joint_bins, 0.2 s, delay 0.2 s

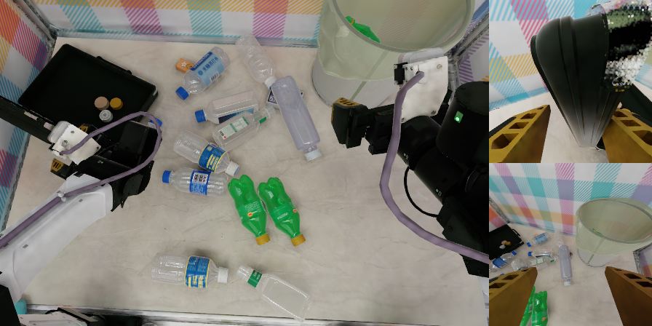R joints 16 78 84 -35 0 0, 398 -188 338, 83 25 -50, 29 -96 0, 93. L joints -18 98 59 -31 -75 -70, 359 361 153, 37 89 -25, 92 -39 -2, 59. Camera 157 -6 753, 30 1 -95, 5 -100 0

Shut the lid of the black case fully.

128 128 128 128 128 128 255 128 129 128 129 127 128 232
